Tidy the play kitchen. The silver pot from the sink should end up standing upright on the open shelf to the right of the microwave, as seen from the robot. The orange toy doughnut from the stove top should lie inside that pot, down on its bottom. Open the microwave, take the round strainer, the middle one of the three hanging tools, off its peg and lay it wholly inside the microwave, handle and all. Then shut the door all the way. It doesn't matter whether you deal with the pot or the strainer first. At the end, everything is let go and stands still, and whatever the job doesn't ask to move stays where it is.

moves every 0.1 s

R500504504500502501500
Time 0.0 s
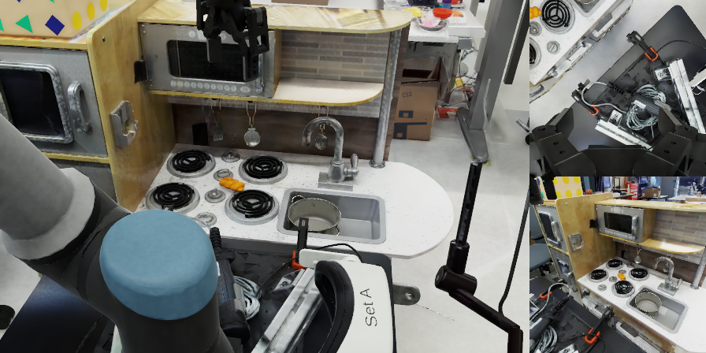C535 R485581426500600498561498421085

R500509508500504501500
R500513512500506502500
R500517514500507502500
R499519515499507503500
R499520516499507503500
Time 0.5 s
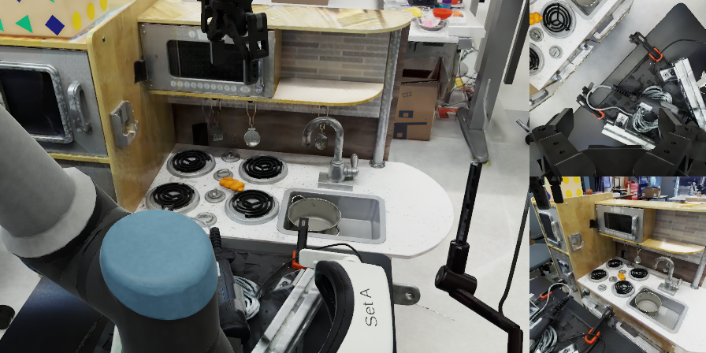C535 R485584430498600498557500418085

R499521516499507503500
R499520515499507503500
R499521515499507503494
R499521515499508503494
R499521515499508503494
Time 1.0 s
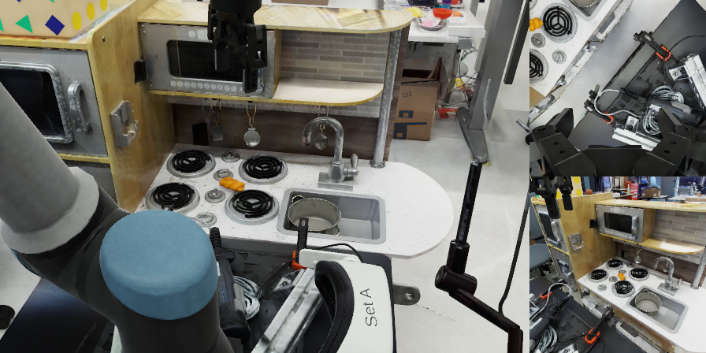C535 R485590435496600498551501414082

R499521515499508503490
R498521515499508503500
R498522515499508503500
R498522515499508503500
R498521514499507502500
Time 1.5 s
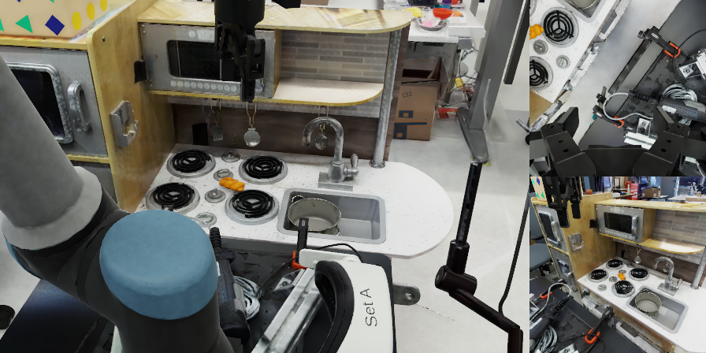C535 R485595440493600498543502410075

R499521515499507502500
R499521515499507502500
R499521515499507503500
R498521515499508503500
R498521515499508503500
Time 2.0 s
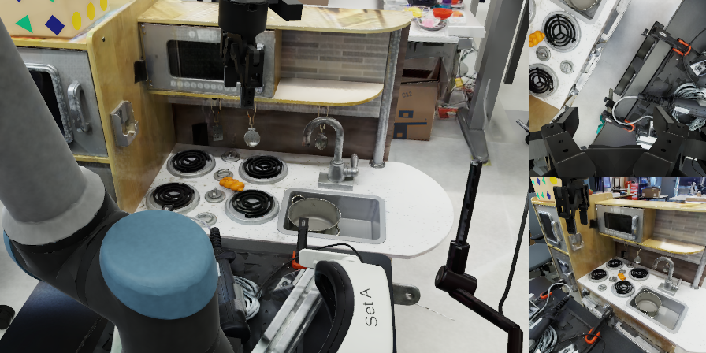C535 R485601445491600499536502407075

R498521515499508503500
R498522515499508503500
R498521514499507503500
R498521514499507503500
R498521514499507503500
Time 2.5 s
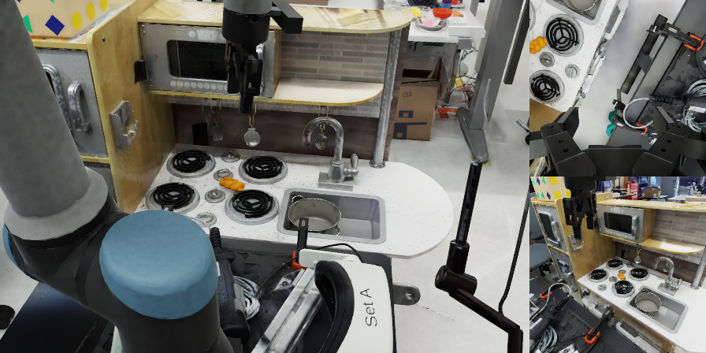C535 R485606450488599499529503404075

R499521515499507503500
R499521515499508503500
R499521515499508503500
R498521515499508503500
R498521516499508503500
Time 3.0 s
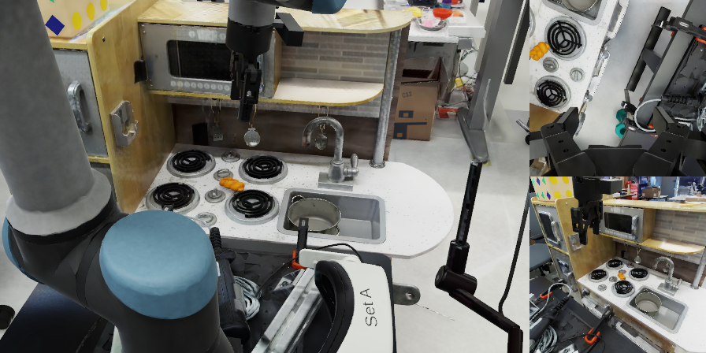C535 R485612454486599500521503402075

R498520515499507502500
R499519515500507502495
R499519515500507502495
R499519516500507503495
R499520516499508503490
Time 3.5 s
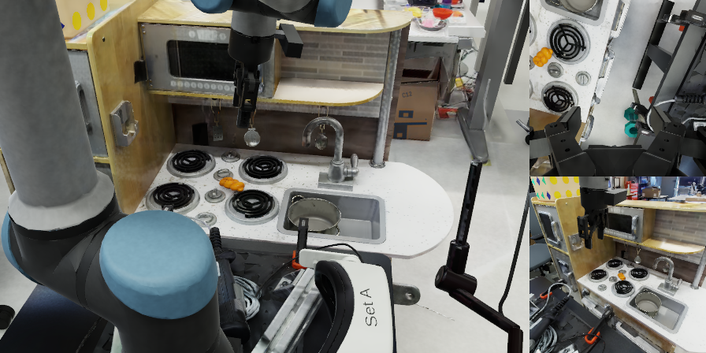C535 R485617459483599501513503401070

R499520516499508503500
R499520516499508503500
R499520517499508503500
R499519516499507502505
R499519516500507502500
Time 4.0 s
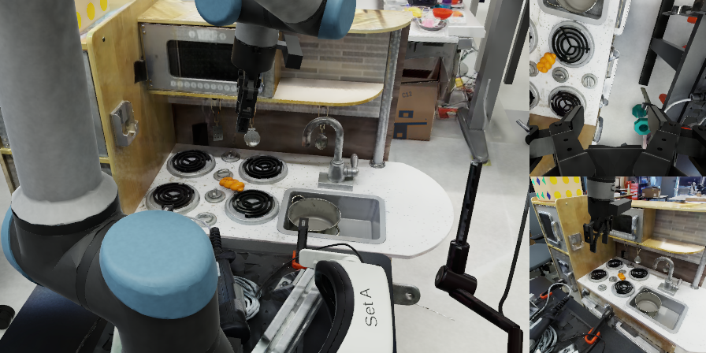C535 R485623464481598502505503400065

R499519516500507502500
R499519516500508503500
R499519516499508503500
R499519516499508503500
R499520516499508503500
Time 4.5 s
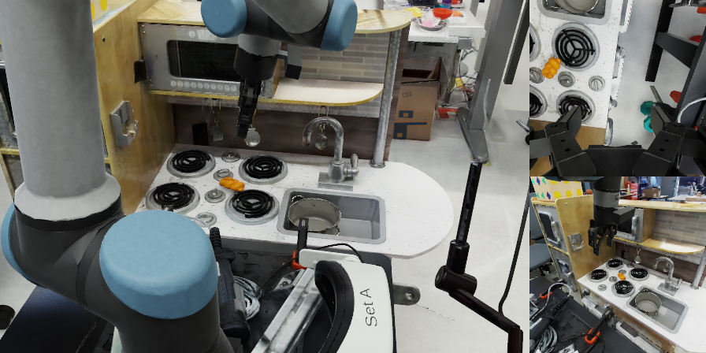C535 R485628469479598503497503400071

R499520516499508503500
R499519516500507502500
R499519516500507502494
R499519516500507502494
R499519516499507503494
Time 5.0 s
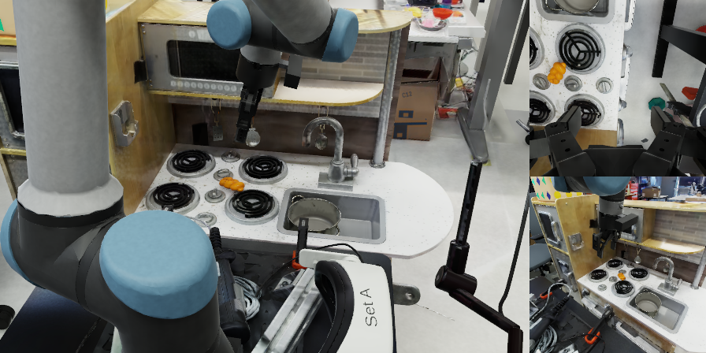C535 R485633474477597505489503401068

R499519516499508503490
R499520516499508503500
R499520516499508503500
R499520516499508503500
R499519515500507502500
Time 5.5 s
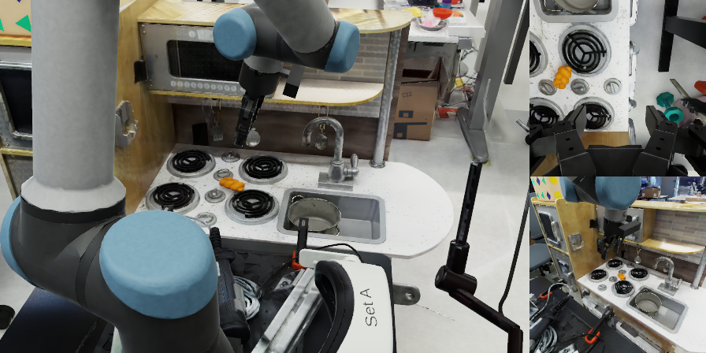C535 R485639479475597506481501402061

R499519515500507502500
R499519516500507502500
R499519516499508503500
R499520516499508503500
R499520516499508503500
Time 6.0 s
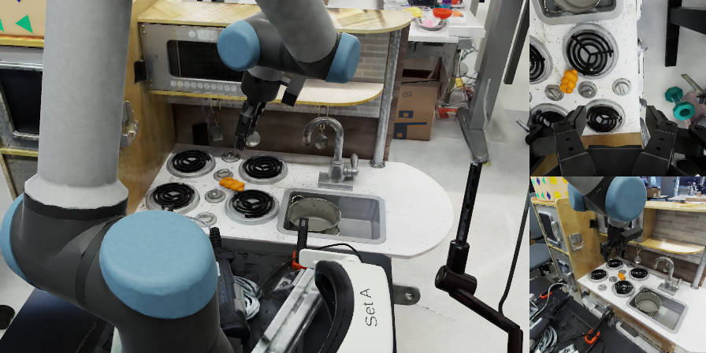C535 R485644484473596508473501404061

R499520516499508503500
R499520516499508503500
R499519515499507503500
R499519516500507503500
R499519516500507502500
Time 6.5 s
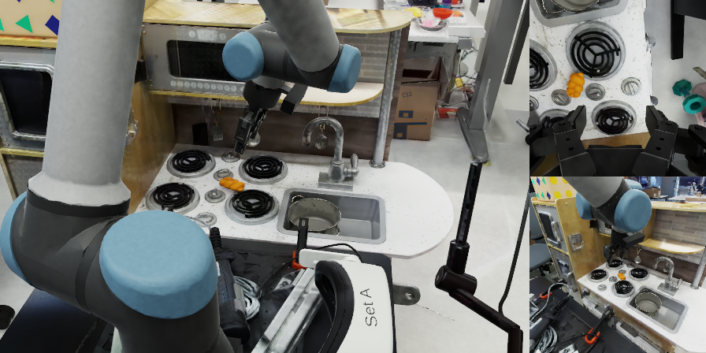C535 R485649489471595510466500406061

R499520516500507502500
R499520516499508502500
R499520516499508503500
R499520516499508503500
R499520516499508503500
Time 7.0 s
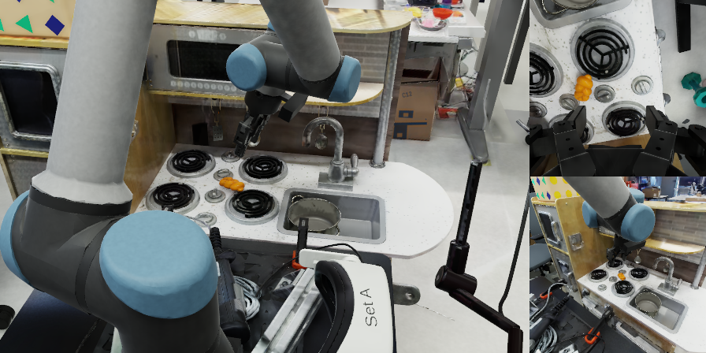C535 R485655494470595512458499409061

R498519515499507503500
R498519515499507503495
R498520515500507503495
R499520515500507502495
R499520516500508502490
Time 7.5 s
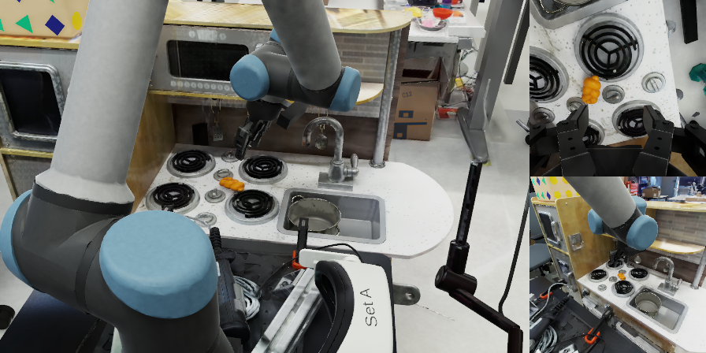C535 R485660498469594515452497412056

R499520516499508502500
R499521516499508503500
R499520516499508503500
R498520515499507503504
R498519514499507503500
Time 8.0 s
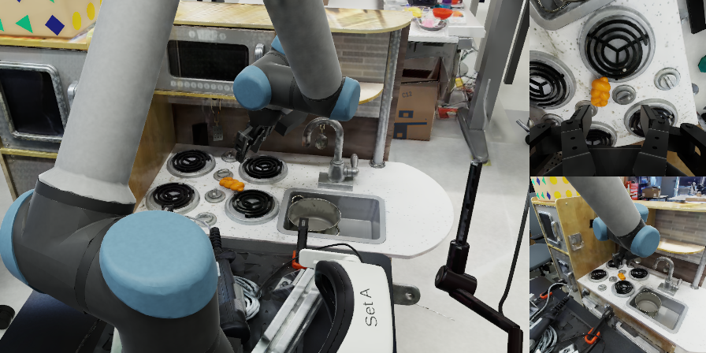C535 R486665504468593517445496417050

R498517513499506502500
R498516512499506502500
R499515511500505502500
R499514509500505502500
R499513508500504502500
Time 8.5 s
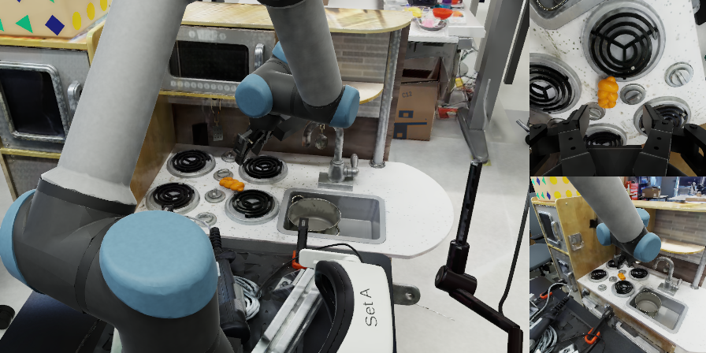C535 R486669507467593519440495420055

R499512507499504502500
R498511507499504501500
R498510506499503501500
R498509505499503501500
R498508505
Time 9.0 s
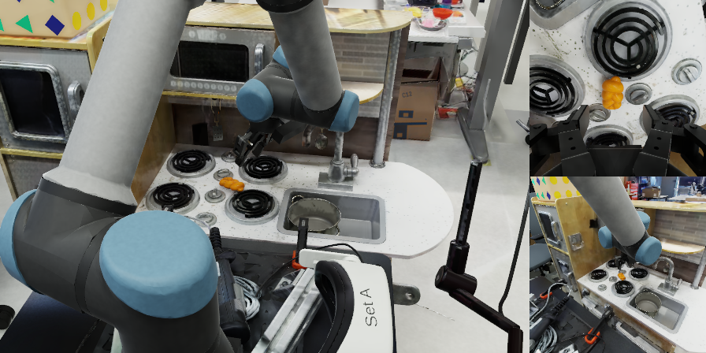C535 R486672510467592519437494422055

R499508504500502501500
R499507504
R499507503500502501500
R498506502
R498506502
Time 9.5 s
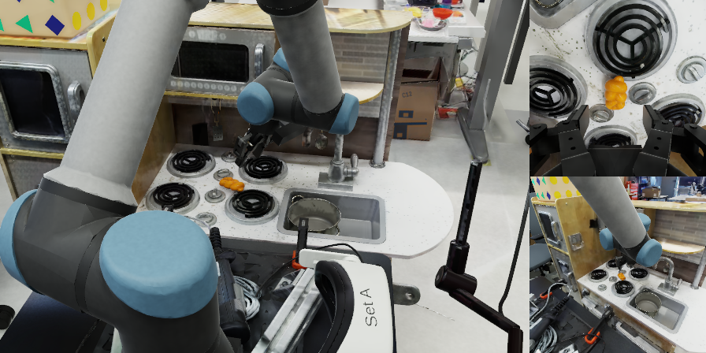C535 R486673511467592520436494424055

R498506502499502501500
R498506502
R498505502
R498505502
R498505502500501501500
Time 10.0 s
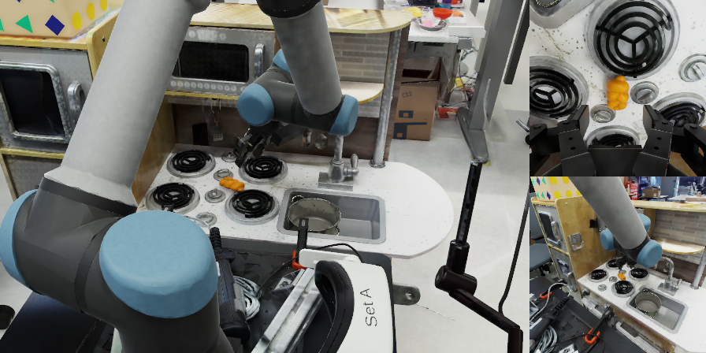C535 R486674512467592521435493425055

R498506502
R499506502500502501500
R499506501
R499505501
R499504500
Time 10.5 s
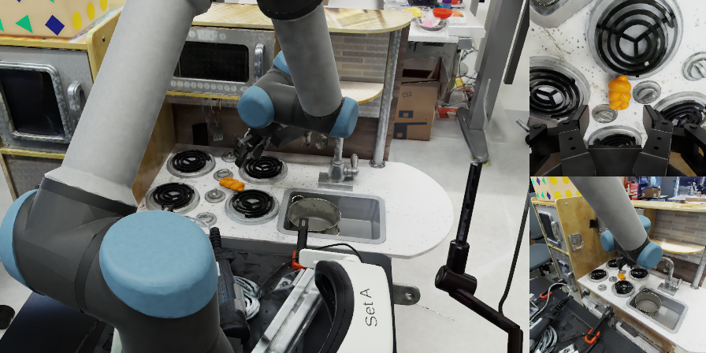C535 R486675513466592521434493425055

R499504500
R499503500
R498503499
R498502499
R499502499
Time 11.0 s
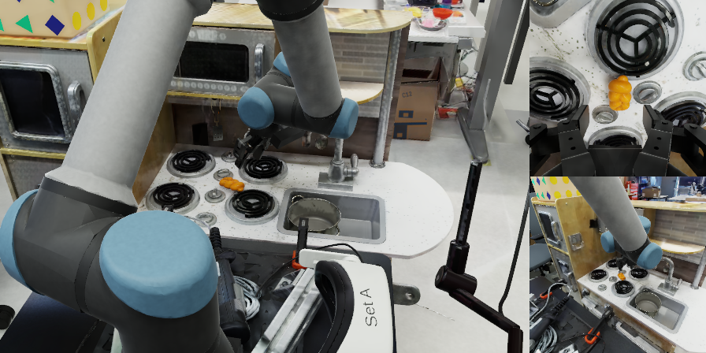C535 R485676513466592521433493426055

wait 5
R497505500
R495511501499501500500
R493516501
R492520502499502500500
R492521502
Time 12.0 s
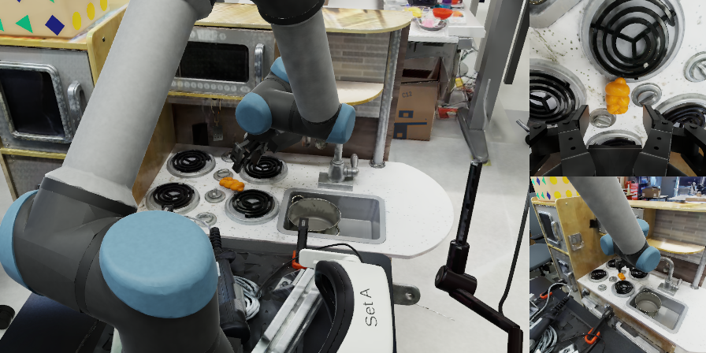C535 R484680513466592521433492426055

R492522503499503500500
R493520503
R493520504
R493519504
R494518504
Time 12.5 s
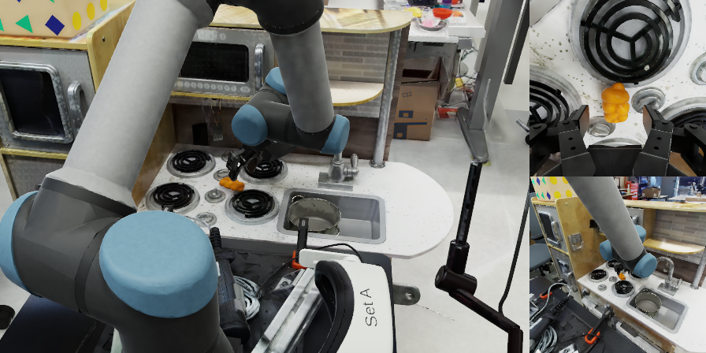C535 R481686513466592521431491428055

R494517504
R495516504
R496514504
R496513504
R497510503
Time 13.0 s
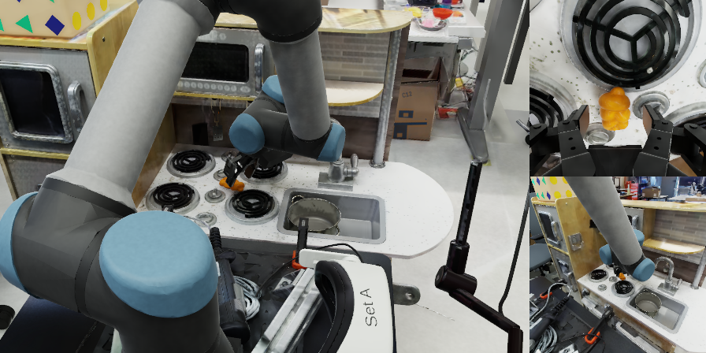C535 R479691514466592521431491428055

R498509503
R498508503
R498507503
R498507503
R498507503
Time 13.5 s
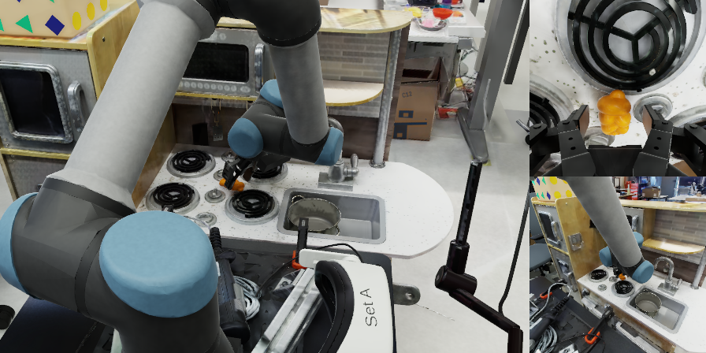C535 R478693515466592521431491428055

R499506502
R499506502
R499505502
R499505502
R499504502
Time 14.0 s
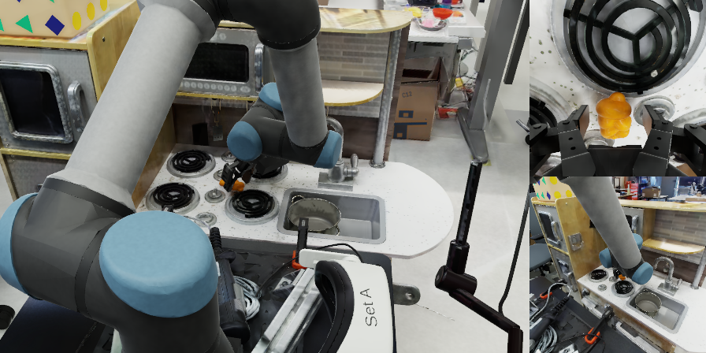C535 R478695515466592521431491428055

R499504502
R500503502
R500503502
R500503502
R500503502
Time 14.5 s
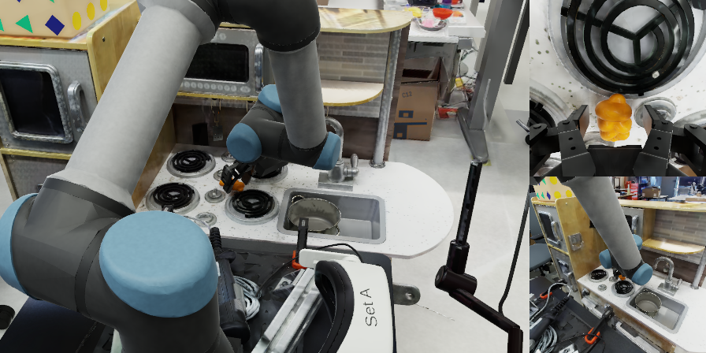C535 R477696515466592521431491428055

R499503502
R500503502
R500503502
R500503502
R500503502
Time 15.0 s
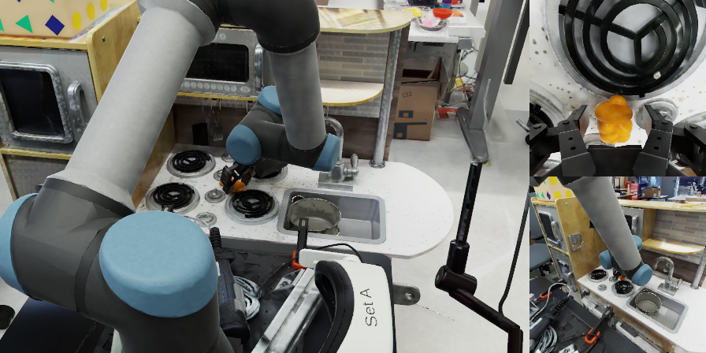C535 R477697516466592521431491428055

R500502502
R500501502500501499460
R500501502500501499460
R501500501500501499460
hold
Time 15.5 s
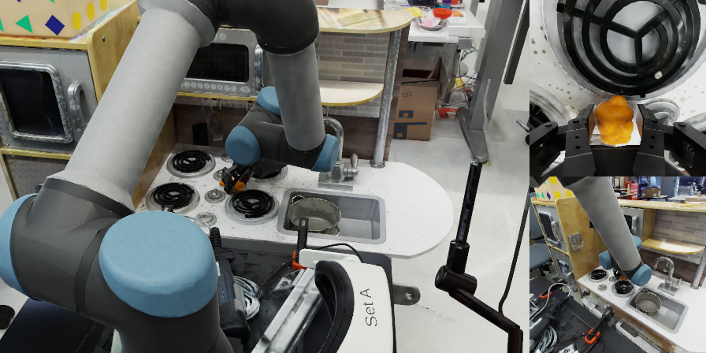C535 R477698516467592521431491429039

R501500501500500500460
R500500500500500500464
R500500500500500500464
R500500500500500500464
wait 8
R501494499
R502488498
R503483498
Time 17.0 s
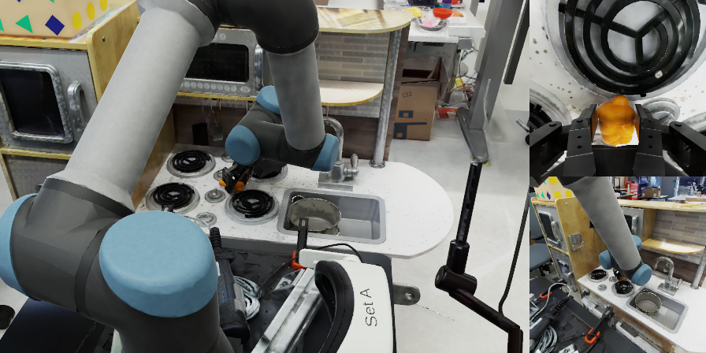C535 R477697516467592521430491429037

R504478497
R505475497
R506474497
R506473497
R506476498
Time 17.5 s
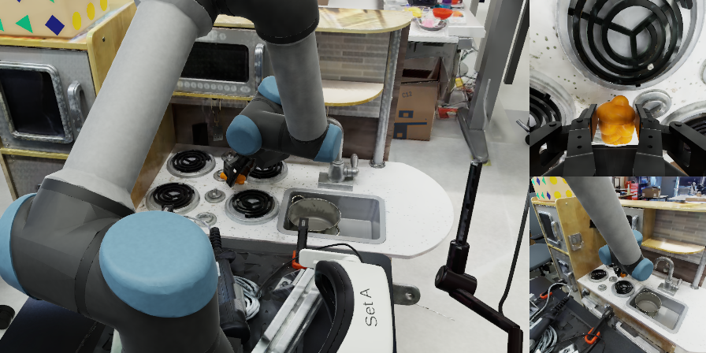C535 R478691515467592521430491429037

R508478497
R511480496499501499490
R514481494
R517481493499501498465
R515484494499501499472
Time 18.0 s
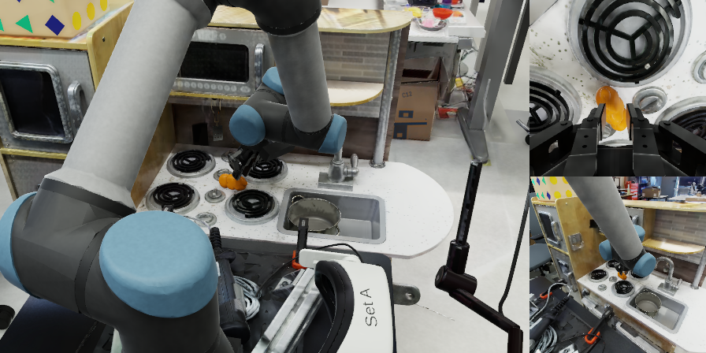C535 R481686514468593520430491429019

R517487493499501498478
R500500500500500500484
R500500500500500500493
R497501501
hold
